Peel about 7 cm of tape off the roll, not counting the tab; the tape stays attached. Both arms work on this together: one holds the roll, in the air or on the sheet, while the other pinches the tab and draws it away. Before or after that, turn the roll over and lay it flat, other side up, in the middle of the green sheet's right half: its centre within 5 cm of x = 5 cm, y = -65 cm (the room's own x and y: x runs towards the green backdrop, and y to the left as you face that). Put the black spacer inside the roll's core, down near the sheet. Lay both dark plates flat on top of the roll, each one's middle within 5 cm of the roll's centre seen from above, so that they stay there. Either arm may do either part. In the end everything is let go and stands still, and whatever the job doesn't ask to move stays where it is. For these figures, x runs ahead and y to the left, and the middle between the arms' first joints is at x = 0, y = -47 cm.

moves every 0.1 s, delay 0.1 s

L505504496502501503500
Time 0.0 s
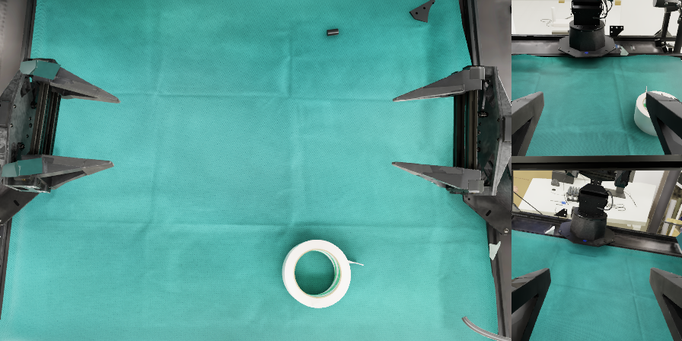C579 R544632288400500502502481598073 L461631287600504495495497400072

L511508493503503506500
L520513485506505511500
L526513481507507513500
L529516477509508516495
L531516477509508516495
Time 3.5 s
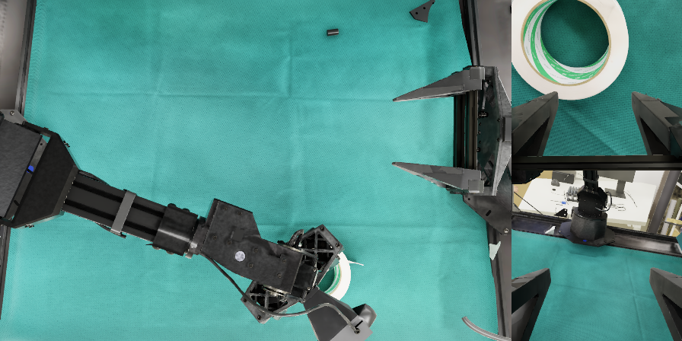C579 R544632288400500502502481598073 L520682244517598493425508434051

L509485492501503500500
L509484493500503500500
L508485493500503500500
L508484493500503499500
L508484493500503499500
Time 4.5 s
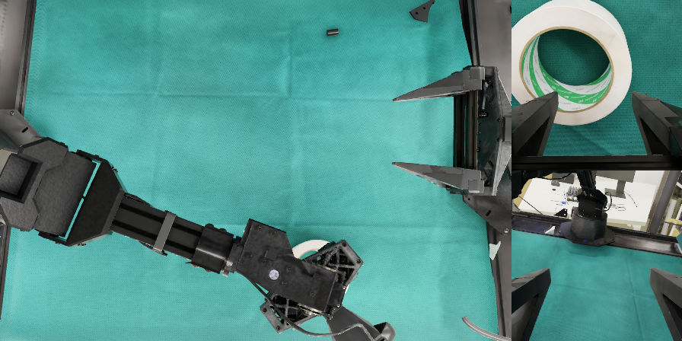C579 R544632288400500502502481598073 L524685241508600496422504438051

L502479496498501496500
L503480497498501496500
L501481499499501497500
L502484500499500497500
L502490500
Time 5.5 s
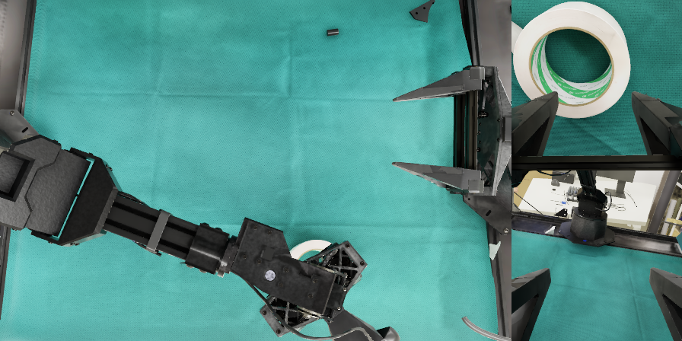C579 R544632288400500502502481598073 L525680240512599495421506439051

hold
L496506498501500503500
L493511497502501506500
L490520495503501509500
L488533493504501511500
L489542494504501511500
L491540496503500508500
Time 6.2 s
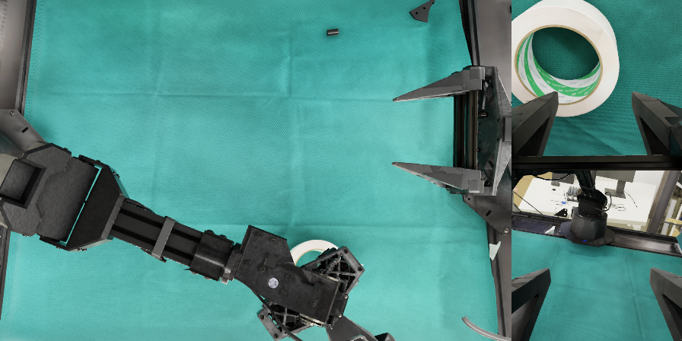C579 R544632288400500502502481598073 L522683238505600497420502440051

L494534499502500506500
L495532500502499504500
L495532501502499504500
L495532502502500504500
L495530502502500505500
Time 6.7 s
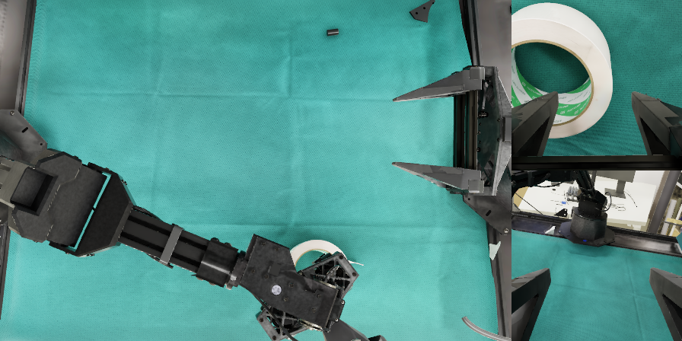C579 R544632288400500502502481598073 L522690237503600498420501440051

L494527501501500505500
L495526501501500504500
L495525502501500504500
L494526501501500504500
L494525502502499504500
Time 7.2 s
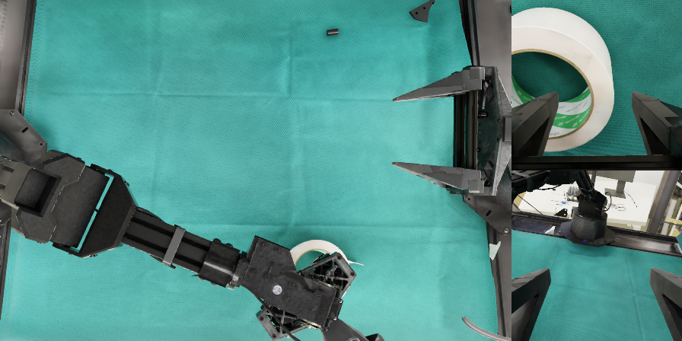C579 R544632288400500502502481598073 L522693237502600498420501440051

L494522502501499504500
L494520502501500504500
L494519502502500504500
L494518502502500504500
L494518502502500504500
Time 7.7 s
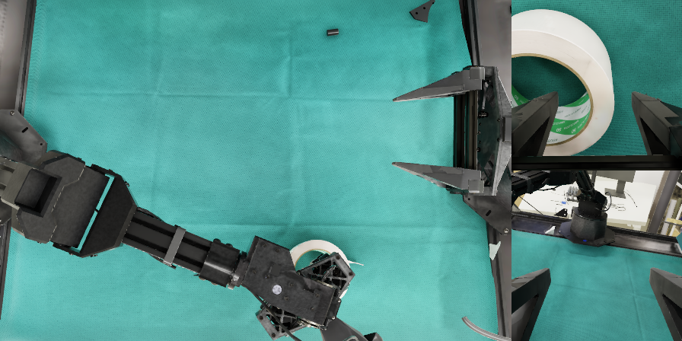C579 R544632288400500502502481598073 L522696237502600498420501440051

L495514500501500503500
L496508500500500502460
L498505500500500501460
L500501500500500500462
L500501500500500501482
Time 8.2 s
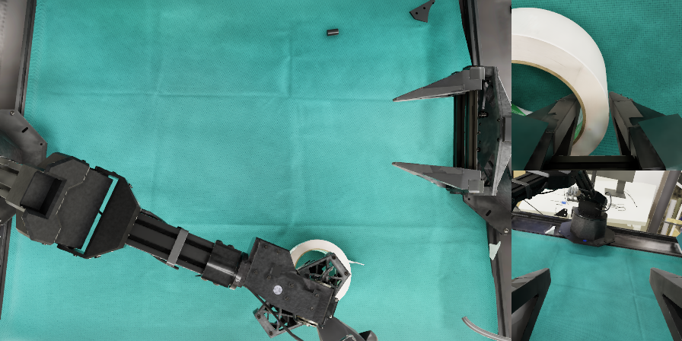C579 R544632288400500502502481598073 L520699238499600499420499440018

L500501501500500501483
L501501501500500500483
L500501501500500500483
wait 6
L500491500
L499481501500500499490
L498471504498499495490
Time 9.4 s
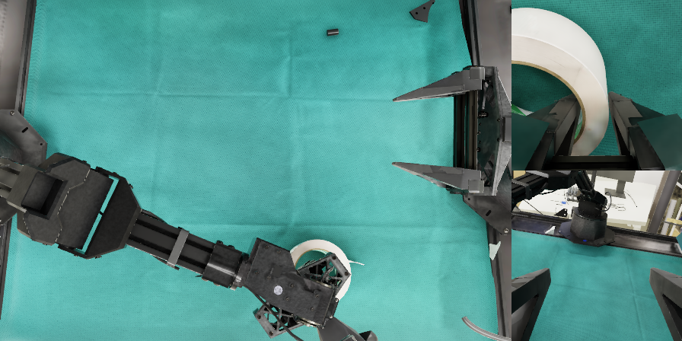C579 R544632288400500502502481598073 L520699238498600499420498440017

L498461507496499491490
L497457511493498485490
L498456517491497479490
L498461521490496476490
L497465522490496476490
